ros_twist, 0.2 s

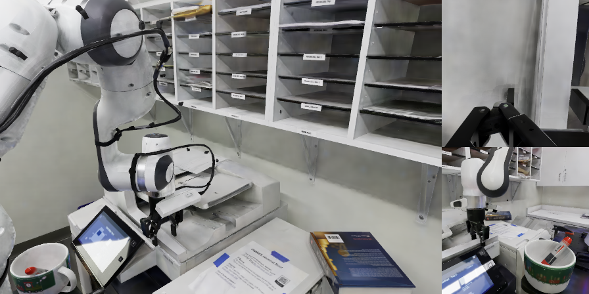R 476 205 21, 1 1 -100, -100 8 -1, 67. Camera 7 -466 595, 70 64 -32, 67 -74 -1

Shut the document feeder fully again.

twist: {linear: {x: 0.020, y: 0.006, z: 0.175}, angular: {x: 0.02, y: -0.06, z: 0.00}}
gripper: {position: 0.068}
